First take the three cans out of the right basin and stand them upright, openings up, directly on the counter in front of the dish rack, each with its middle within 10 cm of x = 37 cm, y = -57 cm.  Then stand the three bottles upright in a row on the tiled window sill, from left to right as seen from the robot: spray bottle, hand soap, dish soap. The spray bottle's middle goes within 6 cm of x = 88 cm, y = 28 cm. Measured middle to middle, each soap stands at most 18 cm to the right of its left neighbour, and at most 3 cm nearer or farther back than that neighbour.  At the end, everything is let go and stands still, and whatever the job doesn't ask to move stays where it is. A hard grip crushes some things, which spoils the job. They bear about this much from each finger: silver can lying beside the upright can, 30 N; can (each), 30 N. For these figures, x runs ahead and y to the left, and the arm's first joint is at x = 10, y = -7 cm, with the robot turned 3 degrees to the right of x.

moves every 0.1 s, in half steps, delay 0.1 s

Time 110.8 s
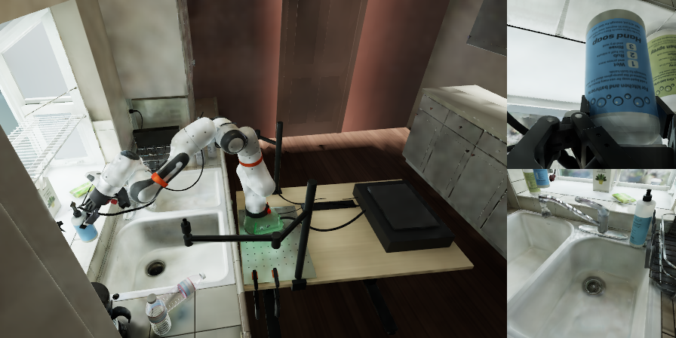C536 R326715452436570469544500410059e469655523

R423538481497500505490
R428534480497498505490
R439528478497498508490
R451520476495496510490
R462510474495496510490
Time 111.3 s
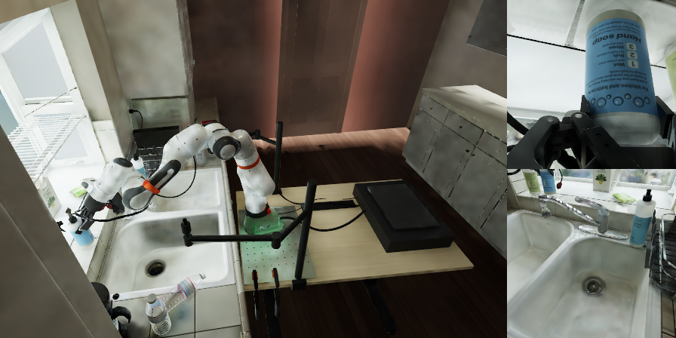C536 R319725453437572471543501409059e462660520

R468504475495496510490
R469500476495496510490
R472498476495496510490
R473498478495496510490
R473500478495496510490
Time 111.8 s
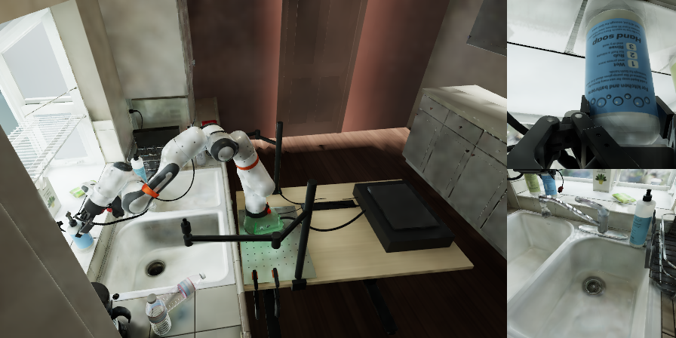C536 R317728452437572471542501409059e460661519

R473502478495496510490
R476506478495496510490
R478504480494496508490
R479504481495496507490
R482504482495496507490
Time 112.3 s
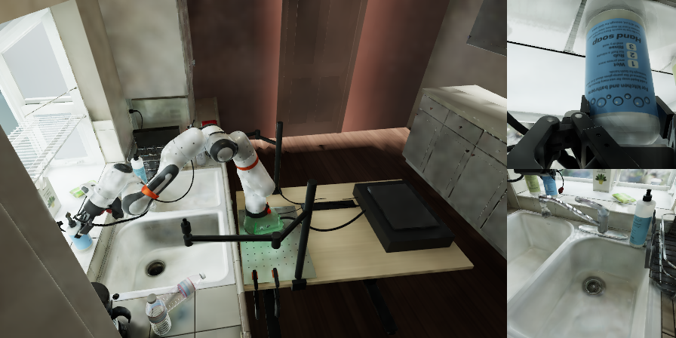C536 R317729452436571471542501409059e459662518

R482504482497496505490
R482504482497496505490
R482504482497496505490
R483504483497496505490
R484504487
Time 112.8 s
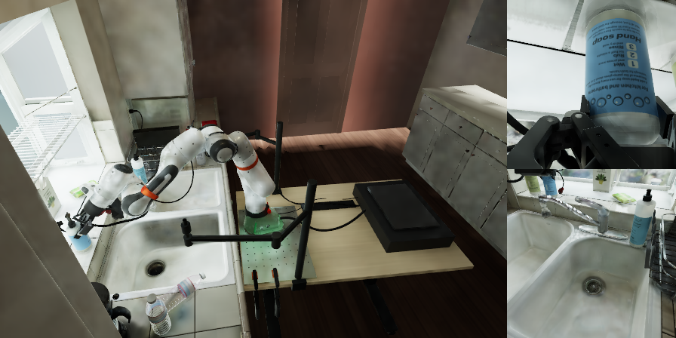C536 R316729451435569469543501410059e459662518

R488504492
R493504495
R497504500
R500504500
R503504503
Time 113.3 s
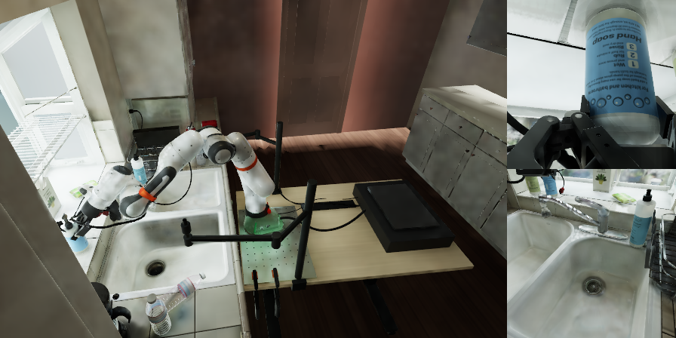C536 R314729449434568468544500410059e457664517

R503504503
R504504502
R504504502
R503504503
R504504502
R504504502
R504504502
R504504502
R504504502
R504504502
R504504502
R504504502
R504504502502500499529
R504504502502500499529
R504504502502500499529
R500494500498500501519
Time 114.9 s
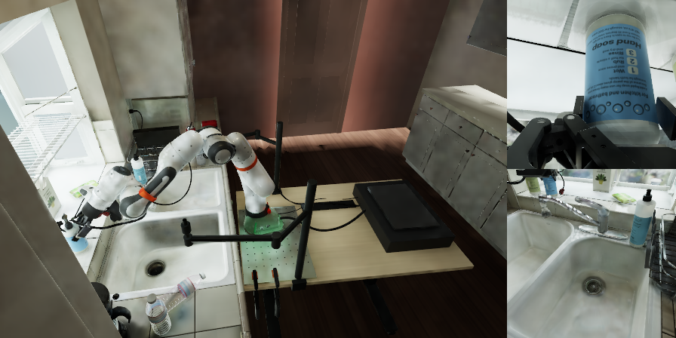C536 R314731450435569468544500410074e457664517

R497486500500500503509
R497484500
R497484500
R497486500
R497488500
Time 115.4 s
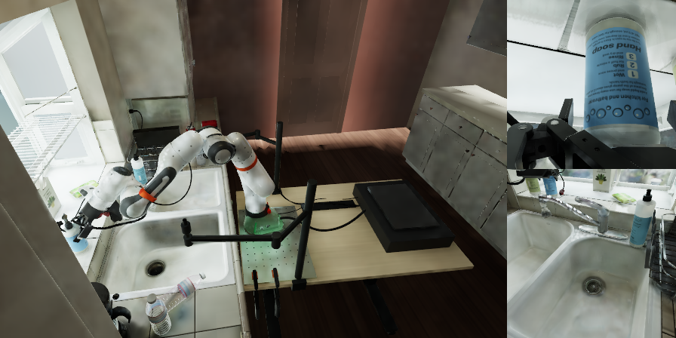C536 R315731450435569468544500410088e457664517

R497492500
hold
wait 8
R518486511
R534468524499502498500
R550458547499504498500
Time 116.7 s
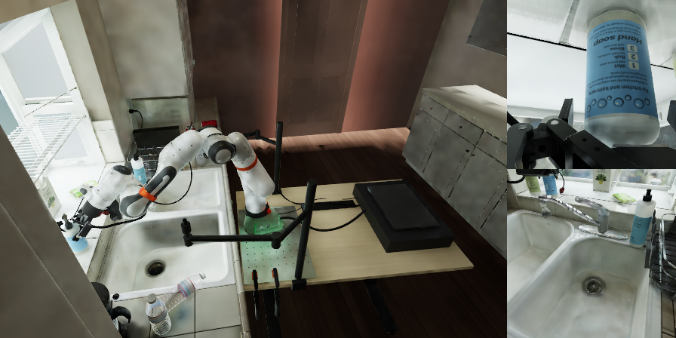C536 R314728450434568468544501410088e458663518

R564452566499506496500
R574454581499508496500
R566472565499506493500
R567482569499508493500
R564490575498510491500
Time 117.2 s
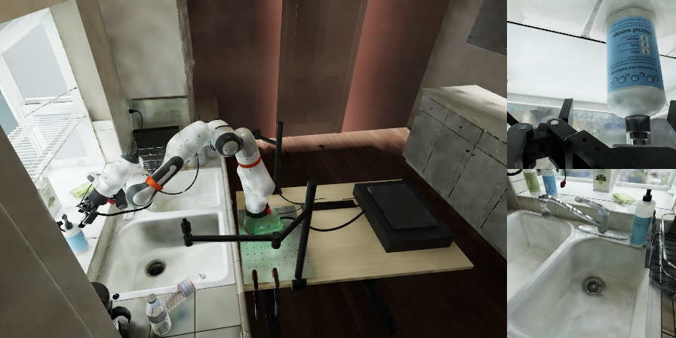C536 R319720459432567470542502409088e465657523

R563490586499512490500
R553494568498508491500
R554494572498508491500
R553498578498510491500
R552498592499512490500
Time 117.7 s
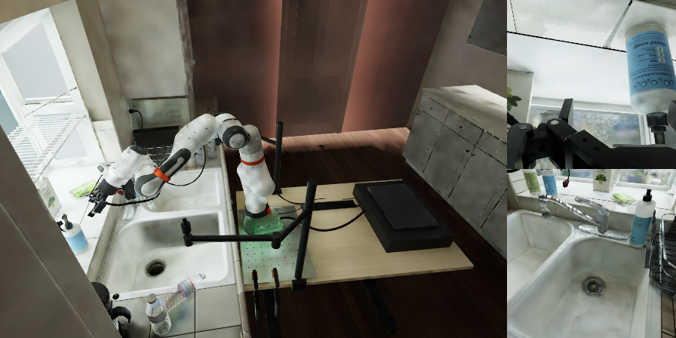C536 R325716472431568473537501407088e474652529

R545500575499510490500
R545500577499510490500
R545502580498512491500
R544502591498512491500
R538504573498510491500
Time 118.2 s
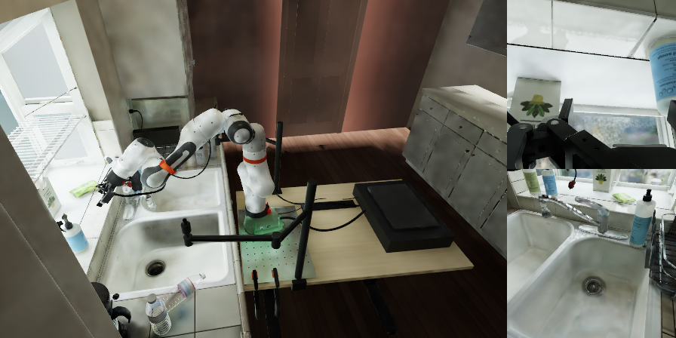C536 R329715487431569477531500405088e480649535

R538504575498510491500
R538504578498510491500
R538506591499512490500
R535506572499510493500
R537504574499510493500
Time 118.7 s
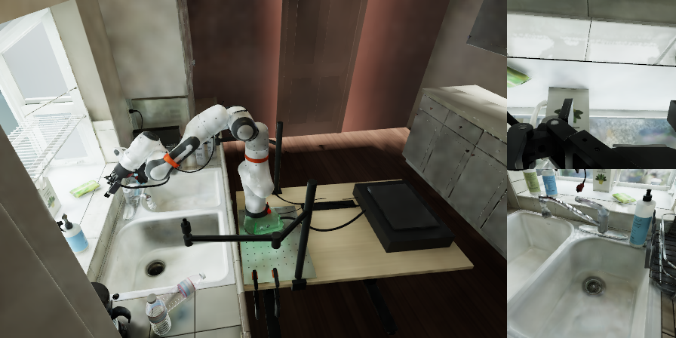C536 R332715502431571482524498403088e485648539

R536506577499510493500
R538506588498512491500
R534506571499510493500
R535504572501510492500
R535504575501510492500
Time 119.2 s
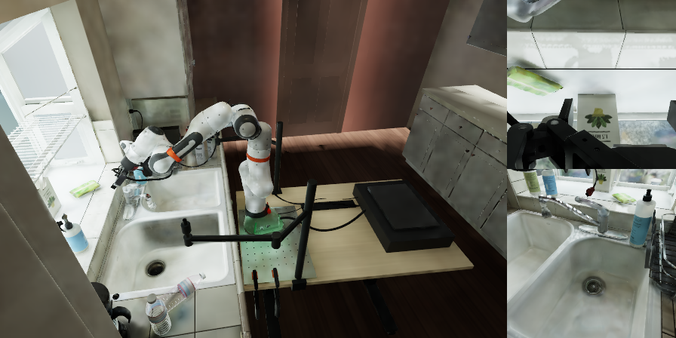C536 R334716516432572486517497401088e489647543

R536504588501512492500
R533504569499510493500
R534504571499510493500
R534506574499510493500
R534506586499512493500
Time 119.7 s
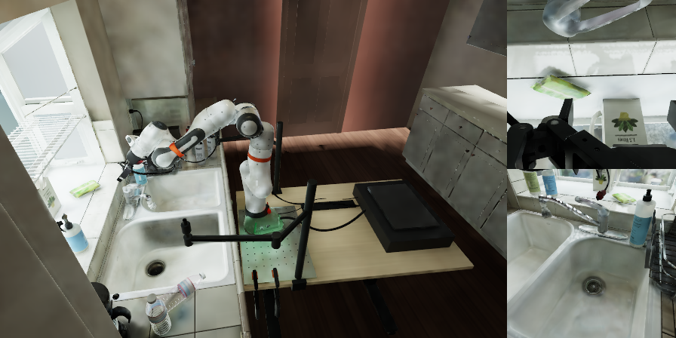C536 R337716529432573491510497401088e492647545

R531504568499510493500
R533504569500510494500
R534504574502510493500
R536506585502512493500
R531504568499510493500
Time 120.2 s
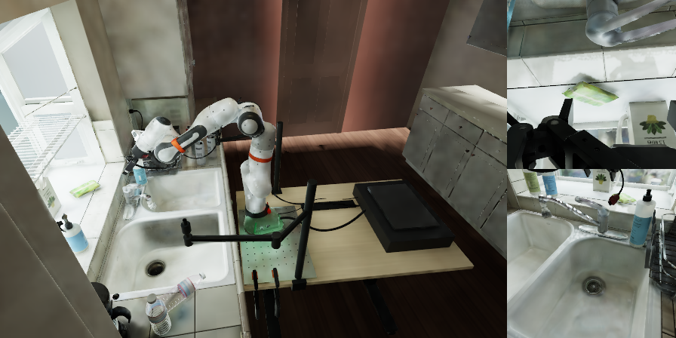C536 R339716545433575497502497400088e495647547

R531504568500512494500
R533504572502514493500
R534506584502518493500
R532506565500516494500
R532506565500516494500
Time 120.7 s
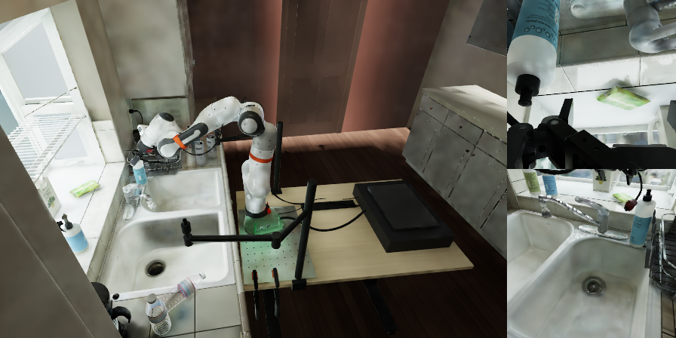C536 R342717560435576504493499400088e497647548

R530508563502518493500
R529508565502518493500
R528506560502518493500
R522504542500514494500
R520504533502512496500
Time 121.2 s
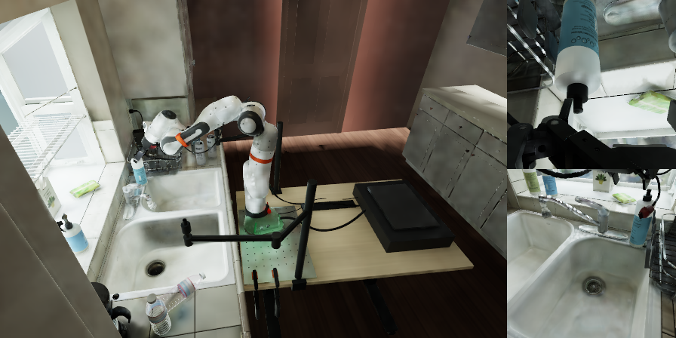C536 R345718572437577511484501401088e498647549

R516504525500510497500
R517504523500510497500
R514506520500508497500
R514506517502508496500
R513506515502508496500
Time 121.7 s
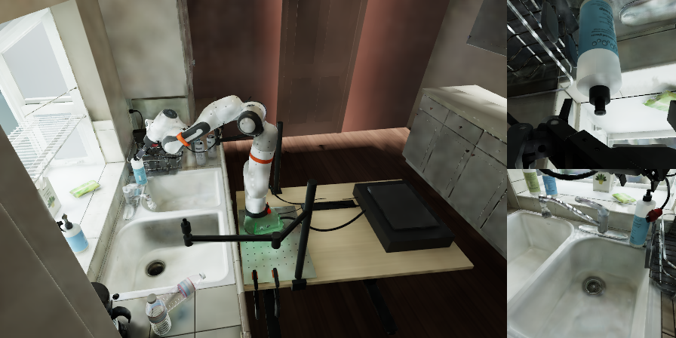C536 R346718578438577515479502402088e498647549

R513508515500508497500
R512508514499508496500
R511508509499506496500
R508506503499506496500
R507506499
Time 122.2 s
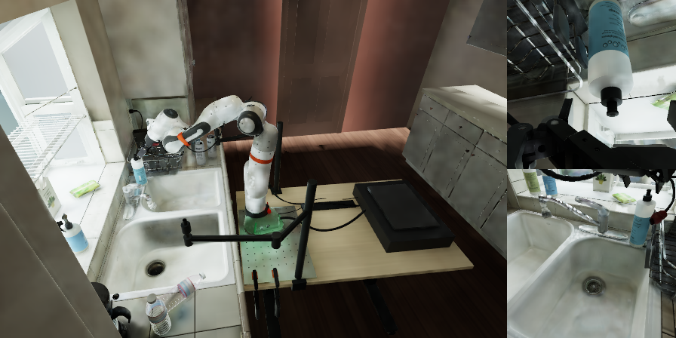C536 R347718581438577517477503403088e498647549

R507506499
R506506498
R507506499
R504504499
hold
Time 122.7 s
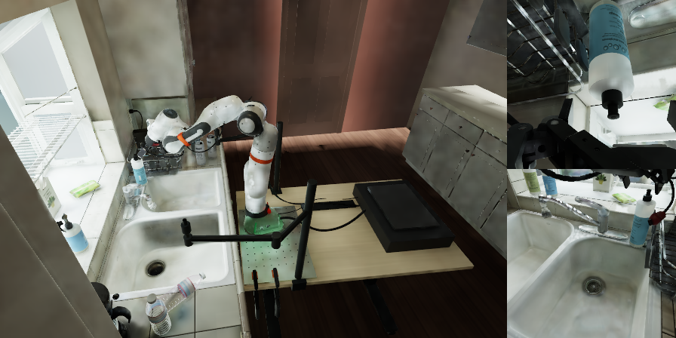C536 R347719581439578518475503403088e498647548

hold
hold
hold
hold
R486520502
R471542506
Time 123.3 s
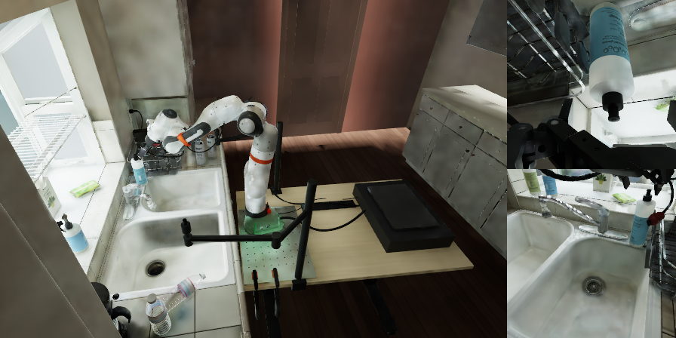C536 R348719581440578518474503403088e497647548

R457560511
R446562514498498504500
R443556517
R447544518
R458526512
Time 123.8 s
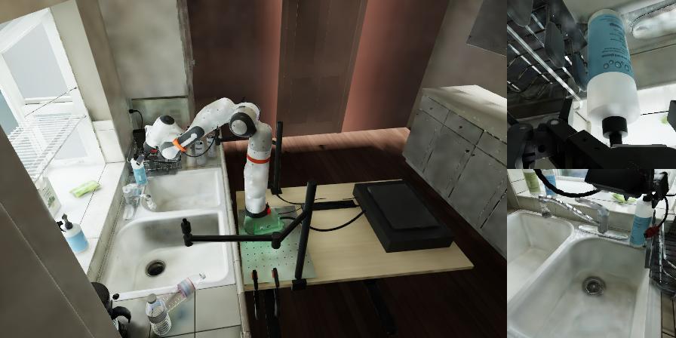C536 R343730582441579518474502404088e489647547

R464516510
R467510507501496504500
R470510507501496504500
R471510509501496504500
R472510508502496506500
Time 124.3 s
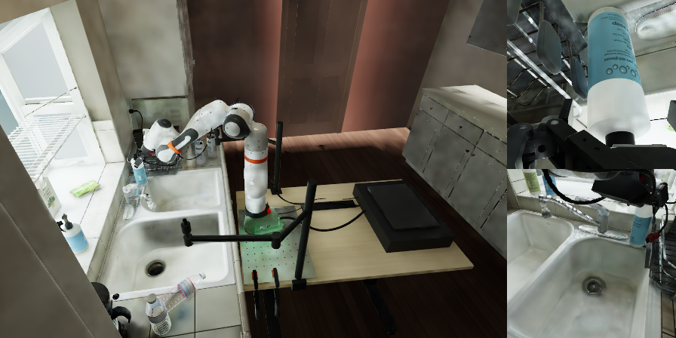C536 R339735583442579518473502404088e482649547

R472510508502496506500
R474508506504496505500
R477506507504496505500
R480500507504496505500
R484496506502496506500
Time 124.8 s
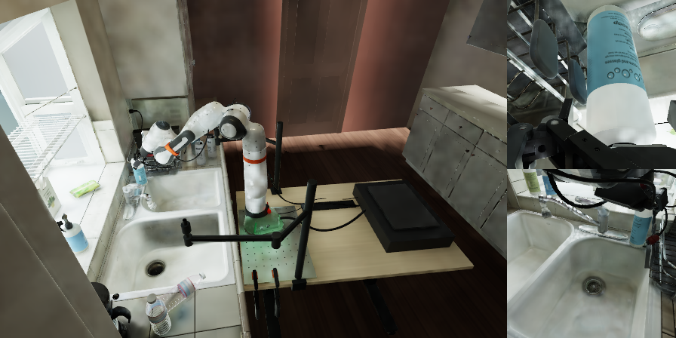C536 R337738584442579518473502404088e479650547

R485492505501496504500
R488492505501496504500
R488492505501496504500
R490494503
R493498501503498503460
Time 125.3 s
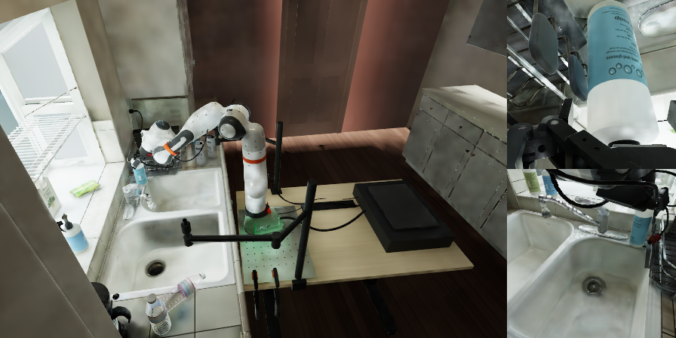C536 R335737584440579517474502403088e478650547

R496500501501498502460
R500500500500500500460
R501500502500500500465
R501498502500500500476
R503500500500500500484
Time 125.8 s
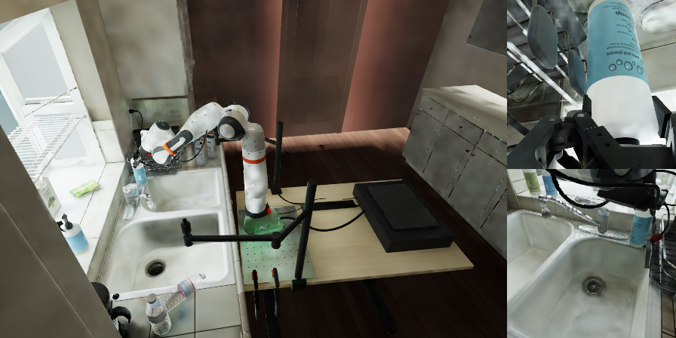C536 R334737584439578517475502403055e477650546

R503502500500500500486
R503502500500500500486
R503502500500500500486
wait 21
R502474496
R500446494
R491404477500496500490
R480360462500494500490
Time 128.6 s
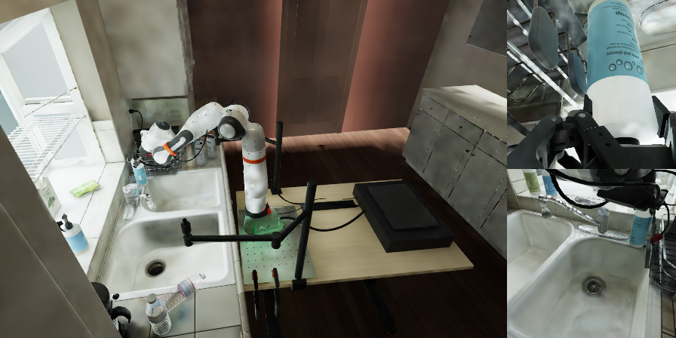C536 R335737584440578517476503403054e478650546

R475364464
R459352440498494507490
R451354421499490508490
R454384434498494507490
R446386418499490508490
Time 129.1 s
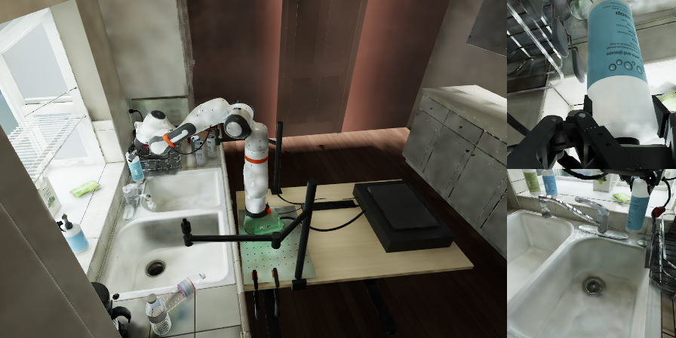C536 R333721576440579513482503402054e483648546

R439386407500488506490
R437390401500486506490
R434394398498486507490
R434402404499486508490
R443424430498492507490
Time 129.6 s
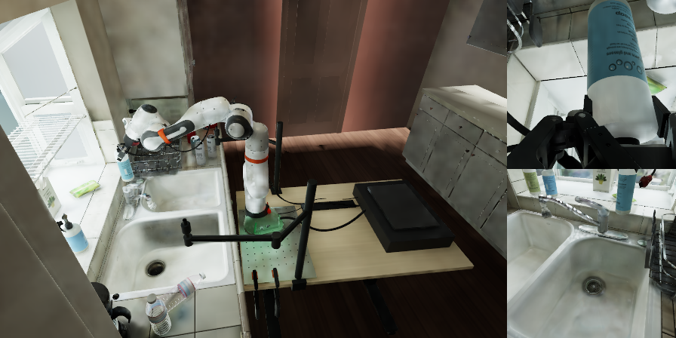C536 R327708560439579507492503400054e483648544

R445430429500490506490
R446430425500490506490
R445424410500486506490
R451428424498488507490
R451430418498488507490
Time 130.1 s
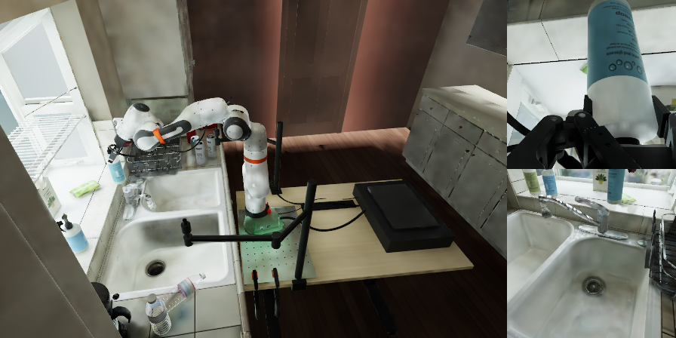C536 R322703547439579503498503400054e480649542

R453434414500488506490
R452434404498486504490
R457438419498488504490
R459440414498488504490
R460444410500488506490
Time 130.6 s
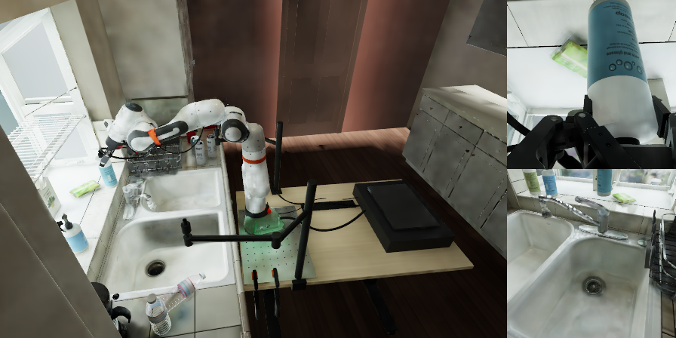C536 R319699534439579498506502400054e477650540

R463444398498486504490
R466446414498488504490
R468450409498488504490
R468452407498488504490
R467456397498486504490
